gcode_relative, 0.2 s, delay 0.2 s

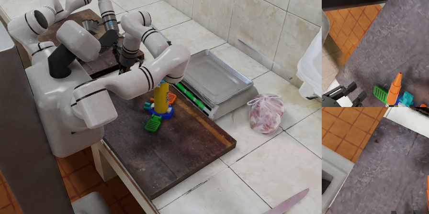R 232 79 186, -10 29 -95, 87 50 6, 27. L 294 175 197, -17 -73 -67, 58 47 -66, 26. Camera -221 -833 1010, 42 60 -68, 82 -58 0

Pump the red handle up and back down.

T1 G91 G1 X7.7 Y-21.3 Z-18.6 A2.2 B-1.9 C-0.6 S62.0
T2 G91 G1 X10.7 Y-6.9 Z8.7 A0.2 B3.5 C3.9 S33.7
